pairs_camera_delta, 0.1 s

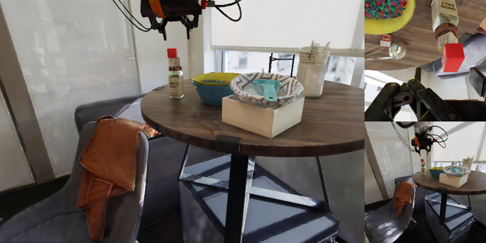R -17 -261 674, 9 45 89, -100 2 9, 68. Camera 209, -5 -93 -37

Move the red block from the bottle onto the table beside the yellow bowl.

position x=-17 y=-8 z=+8 rotation rx=+2.8 ry=-1.8 rz=-1.3 grip=-1
